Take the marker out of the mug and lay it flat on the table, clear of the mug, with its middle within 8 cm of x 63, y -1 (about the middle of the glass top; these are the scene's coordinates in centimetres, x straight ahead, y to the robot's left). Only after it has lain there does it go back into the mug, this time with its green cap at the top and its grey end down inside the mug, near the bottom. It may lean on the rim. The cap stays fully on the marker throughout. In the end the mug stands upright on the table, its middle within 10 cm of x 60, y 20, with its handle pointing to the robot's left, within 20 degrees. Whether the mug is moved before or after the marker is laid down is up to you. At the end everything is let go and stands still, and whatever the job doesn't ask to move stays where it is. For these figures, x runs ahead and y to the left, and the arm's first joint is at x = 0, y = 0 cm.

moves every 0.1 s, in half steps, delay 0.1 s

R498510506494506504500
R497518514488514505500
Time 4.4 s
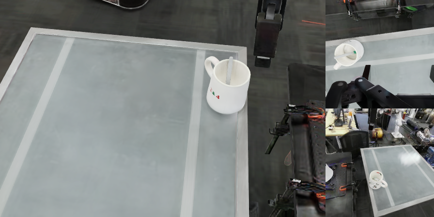C553 R539598350513599502474505404088e649515345

R492544536487534509488
R487566555489554511488
R481592575493572512478
R481610585497586512488
R478620593499592512476
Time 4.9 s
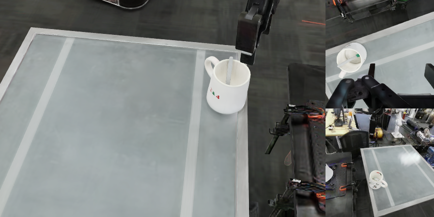C553 R537610361506600495446499416066e647515345

R476624595499596512486
R476624595501598510476
R474622597504598508484
R474620597504596504480
R474620597506594502485
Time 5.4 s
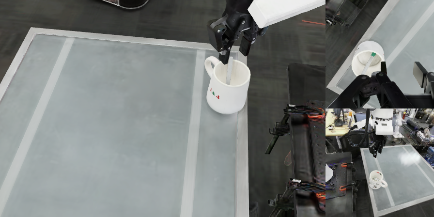C553 R533632379497600496408495461037e636512346

R475606585504580500492
R475594575504568500500
R479568555504548500500
R479544543504532500500
R482522527504518500500
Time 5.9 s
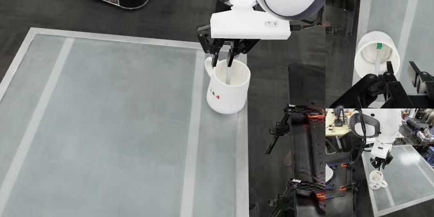C553 R531649391495600499400495501029e620512351

R483508519502510500500
R487500513502506500500
R487498511
R491498510
R491498510
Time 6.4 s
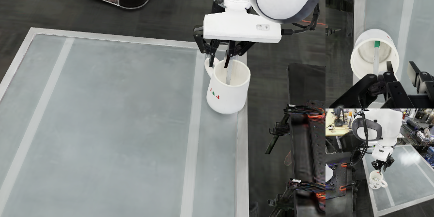C553 R530650392495600499400495504029e617512353

R494500508
R496500506
R498502504
hold
hold
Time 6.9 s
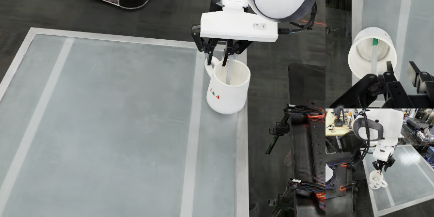C553 R529650393496600500400496505029e616512353

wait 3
R498510500
R496522502
R498540502
R498552500
R500554500
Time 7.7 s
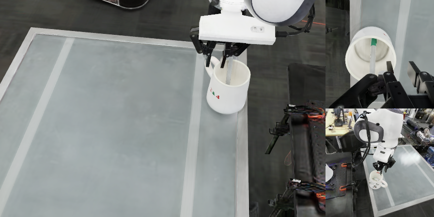C553 R529653394495600500400495505029e613513355

R502542498
R504534498
R502526500
R502522500
R502522500
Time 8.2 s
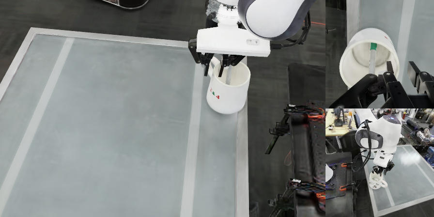C553 R528660394496600500400496505029e607514358

R504522500
R504520500
R504520500
R504514500
R504510500
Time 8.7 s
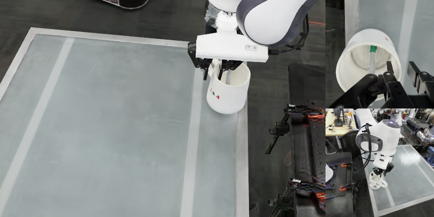C553 R528663393496600500400496505029e604515359

R504504500
hold
hold
hold
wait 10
R500498500500500500471
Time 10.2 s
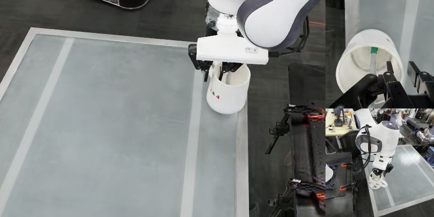C553 R529664394496600500400496505029e604515360

R500498500500500500471
R500498500500500500474
R500498500500500500484
R500498498500500500493
R500498498500500500493
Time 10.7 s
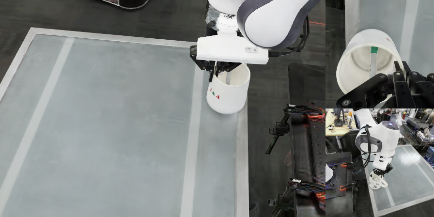C553 R529664394496600500400496505007e604515359

R500498498500500500493
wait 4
R500492498
R500486498
R493466490500488500493
R487446483500480500493
R467444454500452500493
R450448427500430500493
R433460408500414498493
R426472397498408498493
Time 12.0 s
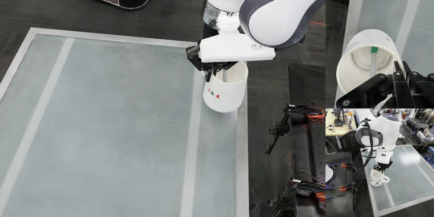C553 R524657385494600500403495478007e607514356

R422480397498406498493
R420484401496404496493
R418490401496404496493
R414494401496404496493
R410498398494404496493
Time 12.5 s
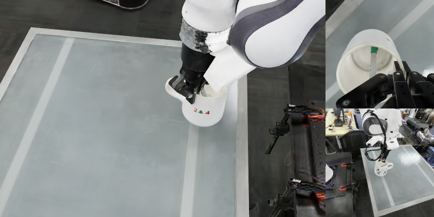C553 R513654366495600499431496428007e604514353

R410500396494404494493
R408502394496402494493
R406504394496402494493
R406506394496402496493
R406506394496404496493
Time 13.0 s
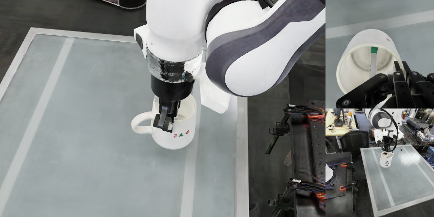C553 R500653347498600497483497402007e595517352

R406508396496406496493
R408508398496408496493
R410510400496412494493
R412510405496414494493
R415510409496418496493
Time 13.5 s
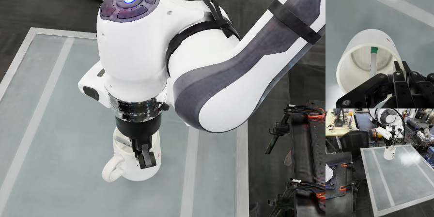C553 R487654329500600497537497407007e584523351

R417508411496422496493
R425514419496430496493
R430518424496436496493
R445530447496454496493
R458540465496470496493
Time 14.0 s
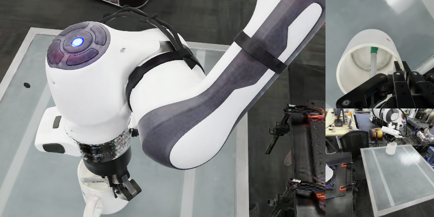C553 R477657316502600498571498429007e574530350

R471540482496484496493
R477534489496490496493
R479524491496492498493
R479514491496494500493
R478506493496494500493
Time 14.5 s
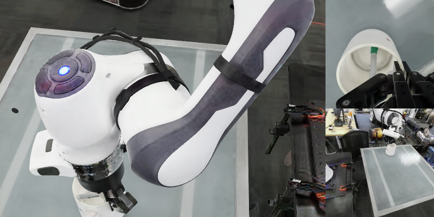C553 R476664315504600498574496433007e569534350

R476502493496494502493
R476500493496494502493
R478500493496494502493
R478500493496494502493
R478500493496494502493
R480502493
R486502493
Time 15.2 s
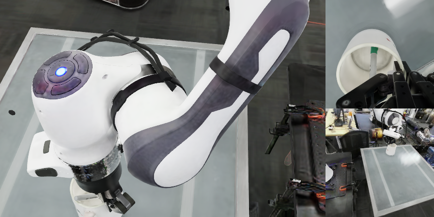C553 R474664314503600498575496434007e568535350

R492502494
R498500496
R502500496
R506500496
R506500496
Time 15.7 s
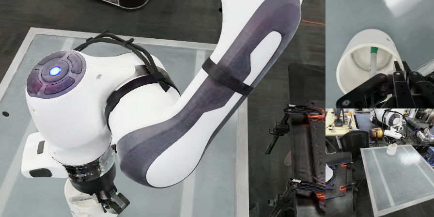C553 R473664314503600497576496435007e567536350

R506500496
R506500496
R506500496
R506500496
R506500498
R506500498
R506500500
R506500500
R506500500
R506500500
R504500500502500498520
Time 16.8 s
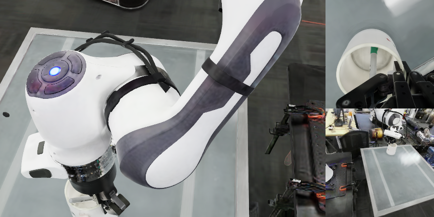C553 R473664313503600496575495435007e567536350

R504500502502500498520
R504500502502500498519
R504500504502500500510
R504500506
R502500506
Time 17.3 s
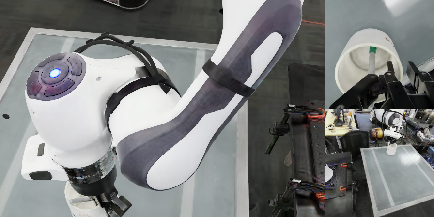C553 R473664313504600497576495435027e567536350

R502500506
R500500506
R500500506
R500500506
R498500504
hold
R498484502
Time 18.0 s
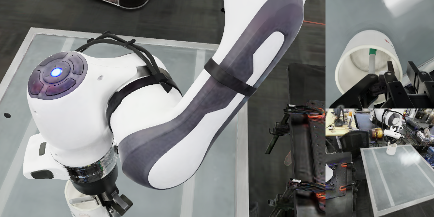C553 R474664313504600497576495435027e567535350

R498466502
R490440507498506508500
R481418513493510512500
R477434515487514515500
R477458515485514515500
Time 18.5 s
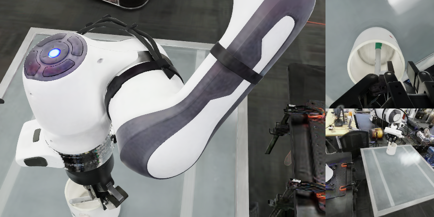C553 R471654316499600496573498432027e570533350

R479484511485512515500
R480502505485510513500
R480506499485508513500
R484504493487504509500
R484502493489504511500
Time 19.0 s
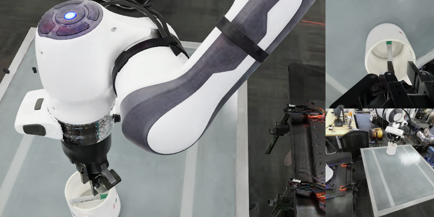C553 R468652319491599491568500427027e573530352

R482500493489504511500
R480500495489504513500
R486500495489504509500
R490498493492502508500
R492498492494500504500
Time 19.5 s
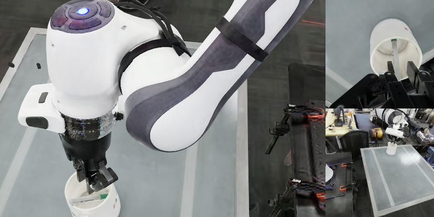C553 R465653320486598489566501425027e573530353

R495496488494498504500
R495496488494498504500
R495498488494498504500
R494498492
R496500496
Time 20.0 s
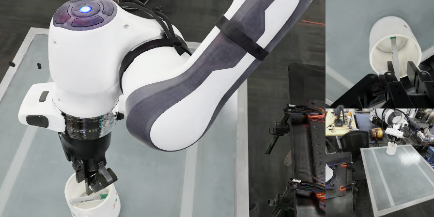C553 R465652319485598487566500425027e574530354

hold
hold
hold
hold
R496508498496498504500
R494512498494496508500
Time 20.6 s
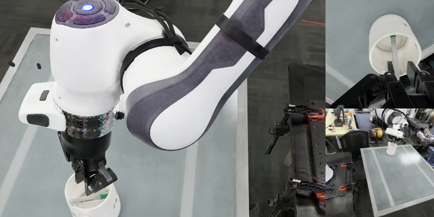C553 R465652319484598486567500426027e573530355

R492530496487492513500
R490542493485490515500
R490548493485490515500
R492548494489494509500
R492542492494496506500
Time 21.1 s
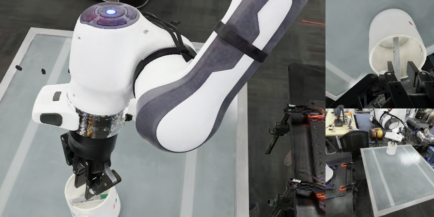C553 R464657319476595478570501429027e572532357

R491534489
R491528487
R491524489
R490520491
R490522491
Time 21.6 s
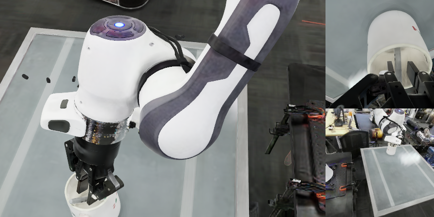C553 R464662318476594476571500429027e570534359

R489522491
R489520491
R488516493
R488512495
R486510497
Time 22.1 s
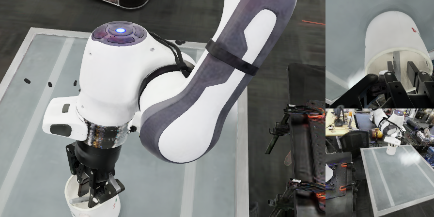C553 R464664317476594475571500429027e568535359

R486508497
R488508499
R492506502
R496502502
hold
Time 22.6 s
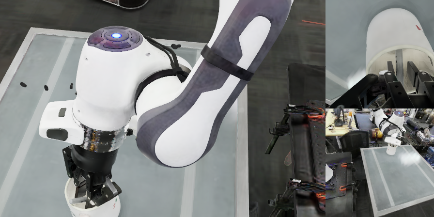C553 R462665317475594476571501430027e567537359

hold
R504498500
R504498500
R504498500
R504498500
R504498500
R504498500
R504498500
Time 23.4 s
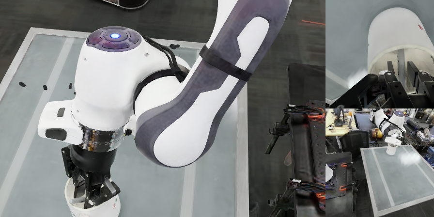C553 R462665317475594476571501430027e567537359

R504498500500500498473
R504498500500500498473
R504498500500500498476
R504498500500500498486
R504498500500500498490
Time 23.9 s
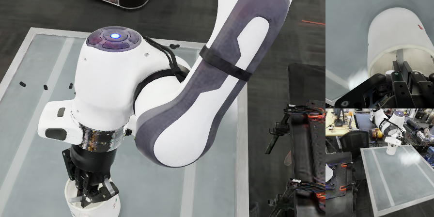C553 R462665317475594476571500429011e567537359

R504498500500500498490
R504498500500500498490
hold
hold
hold
hold
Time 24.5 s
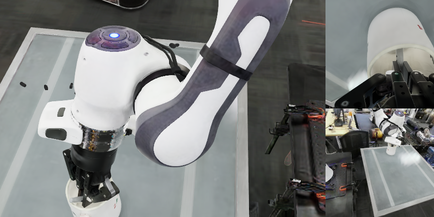C553 R462665317476594476571500430011e567536359

R498490498
R494480494
R487454487
R479432481502500498490
R469416476509500490490
R464408472517500483490
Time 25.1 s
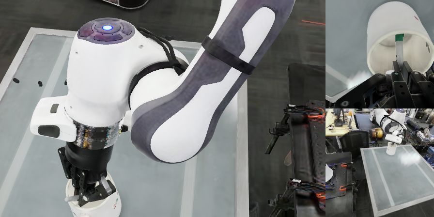C553 R461657315479595477571499430011e569535356

R465426476527500478490
R467448482534500472490
R471472486536500470490
R469488490536500468490
R465502490534500466490
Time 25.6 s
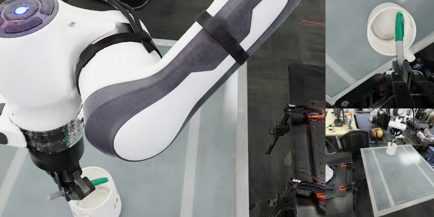C553 R460643312497600497571500430011e568535348

R461512490534500466490
R461518488526500473490
R459524487519500479490
R465526488511500489490
R468526492506500494490
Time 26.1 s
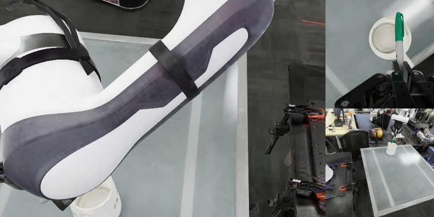C553 R459641311515598515571500430011e560545340

R472524492
R478520493
R481518491
R485518491
R487518491
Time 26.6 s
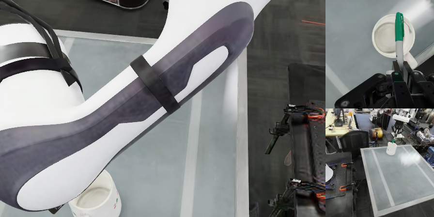C553 R456643311516597516570500429011e557550339

R492514494
R494508498
hold
R500496502
R502494502
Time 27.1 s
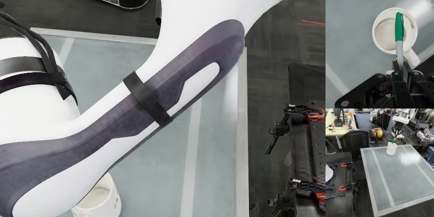C553 R455645310516597516571501429011e555553337

R504496502
R504498502
R504498502
R504498502
R504498502
R504498502
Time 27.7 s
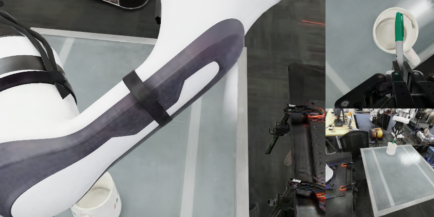C553 R455645310516597516571500430011e555553338

R504498502
R509500521502496498490
R514504537504494494490
R520510565509488490490
R525514584513484489490
R529516592515482487490
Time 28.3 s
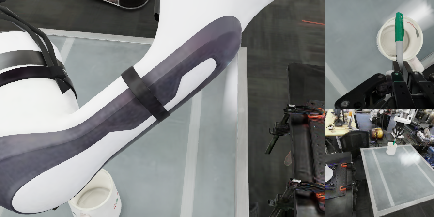C553 R456646318518596521575500433011e555552339

R530520594517480487490
R533520592517480487490
R533522592517480489490
R526514564510486493490
R526520562508486494490
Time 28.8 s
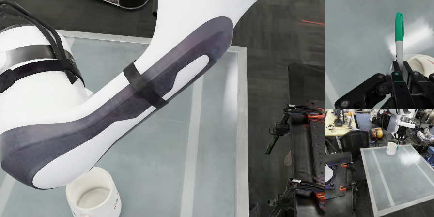C553 R460650335523592533582500442011e555551342

R524526564508486494490
R524534574510484497490
R522548575508484498490
R520558573504484500490
R520556565502486500490
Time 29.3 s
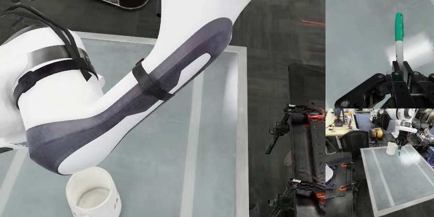C553 R465656349525588541586499449011e556550345

R518560561500486502490
R516562559500488504490
R513556547500488504490
R513556543500490504490
R512554537498490504490
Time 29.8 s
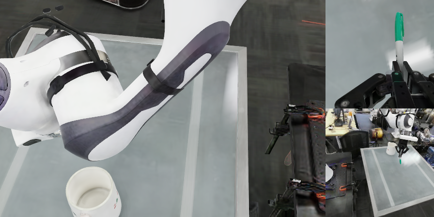C553 R468666362524587544589498454011e556550349

R508552533498490506490
R503540520498492506490
R499540510498494506490
R496540502496496506490
R494542496496496506490
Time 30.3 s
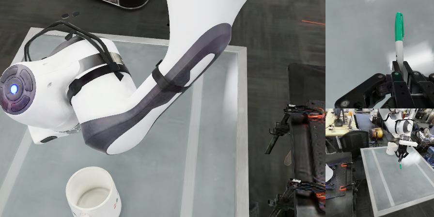C553 R470672367523586545590499457011e556550351

R492542496496498506490
R492540496498498504490
R490538495
R488536495498498506490
R484536493498500506490
